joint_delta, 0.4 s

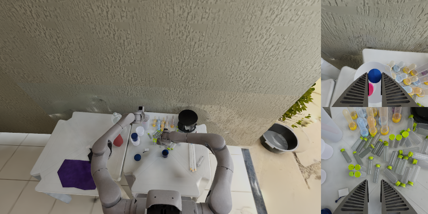R joints 42 -23 -115 -97 160 0 -54, 545 38 84, 31 14 -94, -9 -98 -17, 31. L joints -24 40 77 -71 -114 42 42, 761 195 167, 58 -6 -81, 0 -100 7, 31. Camera -72 -3 1317, 64 4 -76, 4 -100 -2

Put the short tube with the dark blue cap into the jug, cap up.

R500500500500500500500502 L497494501511499507498515
